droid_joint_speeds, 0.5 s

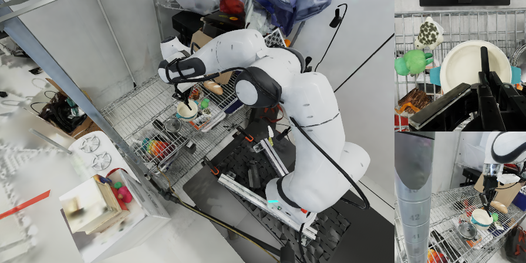R joints -5 48 9 -80 -6 112 2, 652 23 132, -29 1 -96, -5 100 2, 10. Camera 145 370 961, 35 -29 -89, -64 -76 0

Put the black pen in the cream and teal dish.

[0.00, 0.12, 0.00, -0.02, -0.03, 0.17, 0.01, 1.00]
